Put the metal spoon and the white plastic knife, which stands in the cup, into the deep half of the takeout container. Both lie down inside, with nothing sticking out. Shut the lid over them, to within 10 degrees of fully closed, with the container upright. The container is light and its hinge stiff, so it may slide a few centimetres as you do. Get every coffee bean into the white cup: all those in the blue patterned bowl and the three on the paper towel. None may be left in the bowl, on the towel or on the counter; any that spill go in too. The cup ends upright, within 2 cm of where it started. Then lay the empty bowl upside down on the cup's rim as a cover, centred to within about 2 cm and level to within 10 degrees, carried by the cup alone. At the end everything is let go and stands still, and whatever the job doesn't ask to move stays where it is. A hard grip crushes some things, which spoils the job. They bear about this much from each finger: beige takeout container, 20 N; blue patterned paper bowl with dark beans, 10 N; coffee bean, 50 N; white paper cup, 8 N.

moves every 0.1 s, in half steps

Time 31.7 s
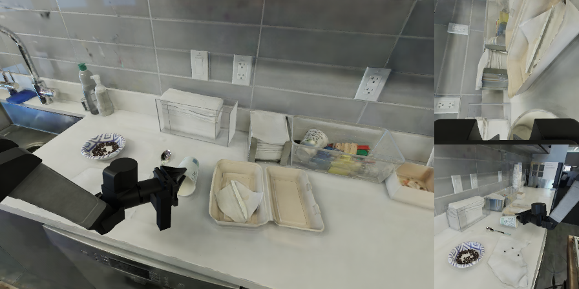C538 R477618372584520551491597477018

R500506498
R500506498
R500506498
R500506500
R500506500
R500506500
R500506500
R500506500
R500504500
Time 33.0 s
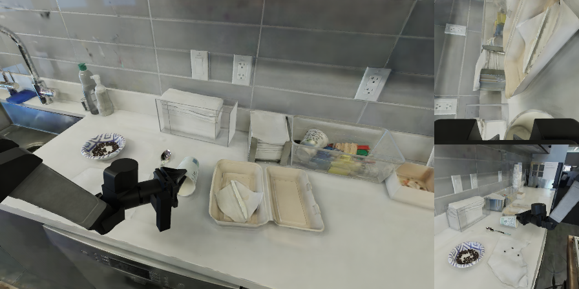C538 R478619371584522550489597476018

hold
R500496502
R500496502
R500496502
R500496502
R500496502
R500496502
R500496502
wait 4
R503490505
R505486507504502499500
R505484505504506499500
R506488503504510501500
R504492501502514500500
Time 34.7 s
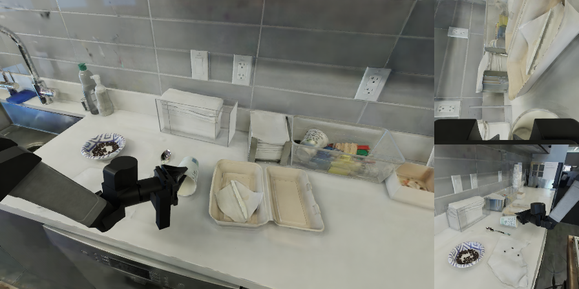C538 R478617372585520548489597478018

R504494499502514500500
R505496497502512500489
R505500495500508502489
R505502497
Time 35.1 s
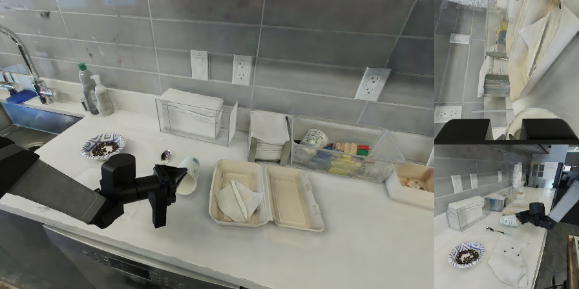C538 R478617372588519544488597480005

hold
hold
hold
hold
